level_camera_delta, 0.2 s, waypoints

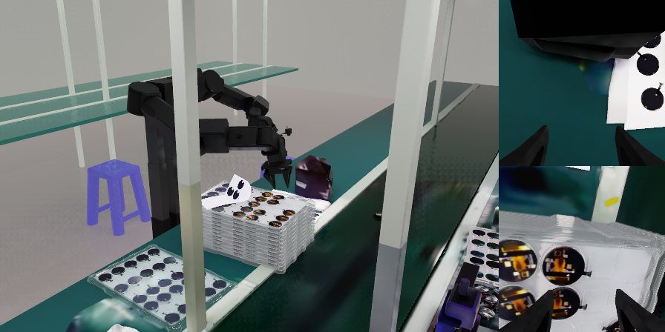R 118 647 1562, 22 97 3, 91 -20 -36, 50. L 153 695 2051, 47 86 -21, -40 -1 -91, 56. Camera 861, 0 34 94, 100 0 0

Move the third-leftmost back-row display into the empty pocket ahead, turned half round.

R467502469512575509499 L500500500500500500501
